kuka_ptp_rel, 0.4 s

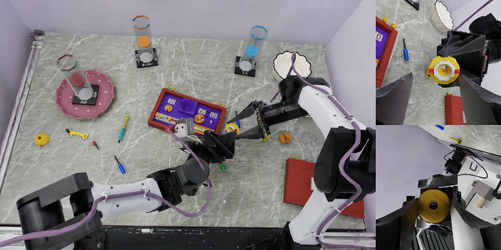R joints 0 115 83 -73 -59 40, 309 -151 151, -12 86 -50, -79 -38 -47, 43. L joints -65 105 51 44 -40 -58, 285 -114 157, 90 -42 -12, -17 -60 79, 64. Camera 11 12 851, 40 -4 -92, 1 -100 5

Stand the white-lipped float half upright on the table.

R: GRIP(28.4)
L: PTP_REL {A1 0.96, A2 1.72, A3 2.28, A4 -0.57, A5 0.88, A6 0.09}
L: GRIP(63.1)
